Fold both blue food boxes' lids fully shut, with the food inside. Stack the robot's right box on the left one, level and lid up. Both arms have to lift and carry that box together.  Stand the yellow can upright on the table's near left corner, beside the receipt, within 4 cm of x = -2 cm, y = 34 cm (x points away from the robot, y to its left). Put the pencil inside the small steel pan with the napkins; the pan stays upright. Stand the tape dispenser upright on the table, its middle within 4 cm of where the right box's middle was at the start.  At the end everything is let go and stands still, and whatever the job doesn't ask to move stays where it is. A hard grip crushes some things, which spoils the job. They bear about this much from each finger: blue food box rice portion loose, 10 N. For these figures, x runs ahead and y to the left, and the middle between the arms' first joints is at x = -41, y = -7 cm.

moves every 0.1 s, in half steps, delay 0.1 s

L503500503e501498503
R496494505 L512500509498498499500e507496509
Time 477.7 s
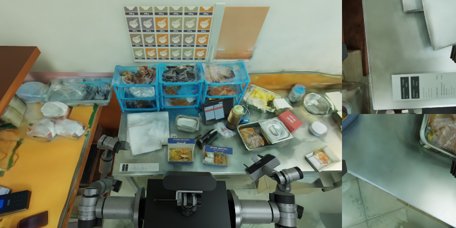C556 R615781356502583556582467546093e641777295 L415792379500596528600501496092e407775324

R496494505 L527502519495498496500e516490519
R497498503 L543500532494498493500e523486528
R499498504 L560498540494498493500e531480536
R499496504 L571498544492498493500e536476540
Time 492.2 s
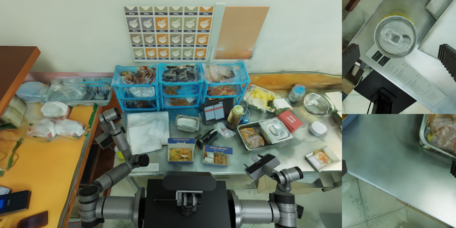C556 R615781356502582556582467546093e641777295 L414778377500600500572500569057e447750344

L505492498500500500460
L500500500500500500465
L500500500500500500478
L500500500500500500491
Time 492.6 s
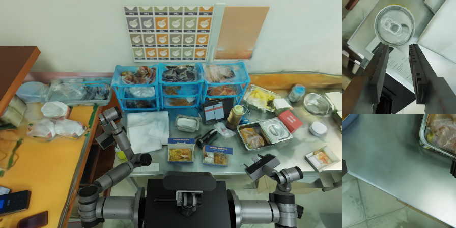C556 R615781356502582556582467546093e641777295 L415777377500600501573499569013e450748344

hold
hold
hold
R500500504499502502500e497502503
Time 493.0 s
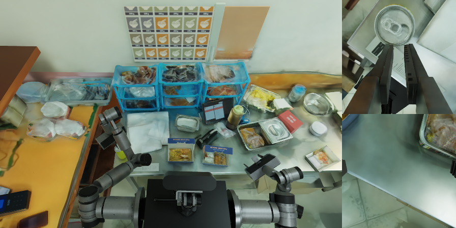C556 R615781356502583556582467546093e639777296 L415777377500600501573499569010e450748344

R502498518500508506500e487504512
R502494535501516513500e473506526
R502494550498524521500e461506541
R500496562494530526500e449502555
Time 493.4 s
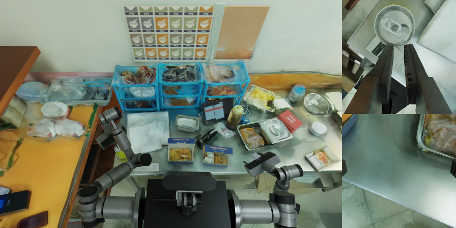C556 R616780363500583556590475537093e634778301 L415777377500600501573499569010e450748344

R493498568494532528500e437498564
R483502573490532531500e426494570
R472506573483532532500e419484576
R456508569478530530500e413474580
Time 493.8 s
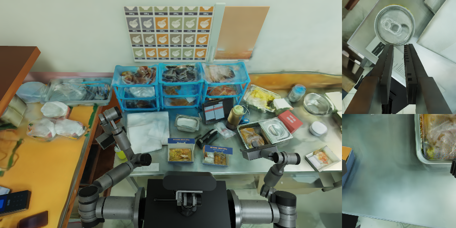C556 R612781380494588548599501511093e617775317 L415777377500600501573499569010e450748344

R440508561475526527500e406464577
R429504550472520522500e405458568
R418502539471516514500e405448562
R409496529469512509500e406442556
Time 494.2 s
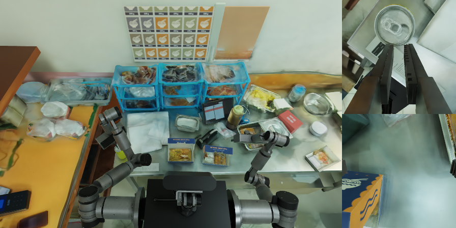C556 R599782390488594532599515495093e601767330 L415777377500600501573499569010e450748344

R408490516469508503500e409438546
R411484504472504496500e414438535
R418478496475500493500e422440526
R428474492478498490500e431442518
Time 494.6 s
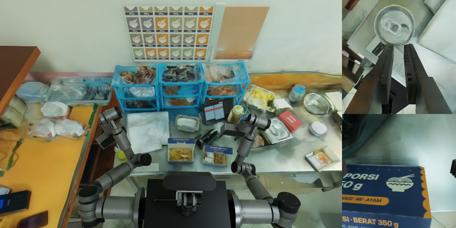C556 R581780391490599511599511488093e583755338 L415777377500600501573499569010e450748344

R442476488483498487500e440450511
R456478487488498487500e453460505
R468482490492498488500e467470502
R483488494494498493500e482482502
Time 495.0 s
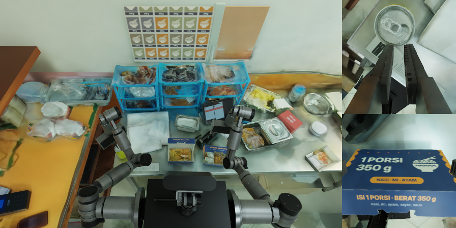C556 R571775389499600501599501489093e573747340 L415777377500600501573499569010e450748344

R494496498e493492502
hold
hold
hold
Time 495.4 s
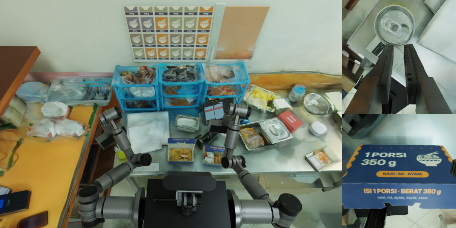C556 R570775388500600500599500489093e571745340 L415777377500600501573499569010e450748344

hold
L502500507502504501500e500498500
L511498528504512501500e501496503
L526496555508522501500e503494503
L543494579513532501500e505492504
L563494593515540499500e507490505
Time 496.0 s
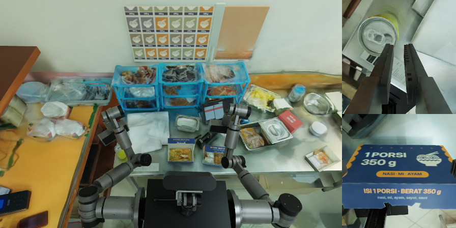C556 R570775388500600500599500489093e571745340 L420777387500600506582497557010e450747344

L587494602518546498500e509488505
L613494601517550496500e509488505
L640496593514552492500e509484505
L660500574513552488500e511484504
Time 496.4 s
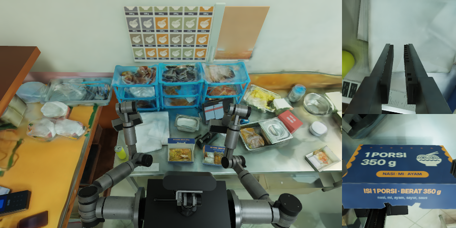C556 R570775388500600500599500489093e571745340 L444776409508598517597489522010e452745345

L673504552510550485500e512484502
L678510528504548484500e511484504
L669514505500542483500e511482504
L660514486496536481500e511484504
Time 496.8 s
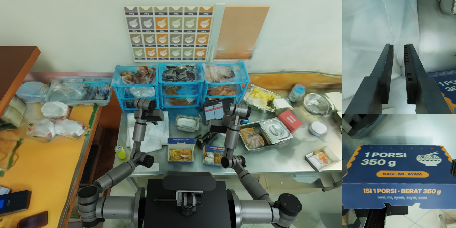C556 R570775388500600500599500489093e571745340 L481777416526595516596476487010e454741346

L637516472494530483500e509486504
L618516466492524486500e507488503
L593514465492518488500e507488503
L566510472493512491500e506492502
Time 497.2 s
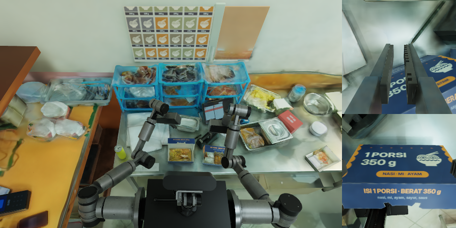C556 R570775388500600500599500489093e571745340 L507780409538592504589465470010e456739347

L536506484496506494500e504494501
L513500494e502498501
hold
hold
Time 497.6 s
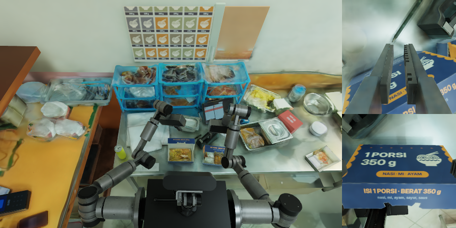C556 R570775388500600500599500489093e571745340 L512781407540591502587462469010e457739347

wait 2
R500508496500500500472 L502506490
R502518490500500500472 L504510478
R502522490502500501481 L504514472
R500514494500500500493 L502510484
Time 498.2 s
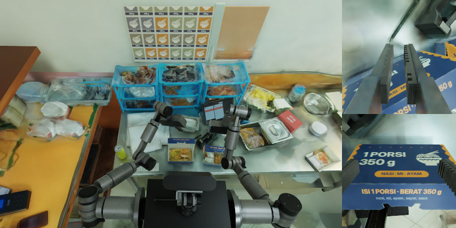C556 R571777387500600500599500488068e571747339 L513782404541591502587462469010e457741345

R500514494 L502508484e487516499
R501520492 L502508477e484524496
R501522487 L502514473
R501512492e486508486 L502508484
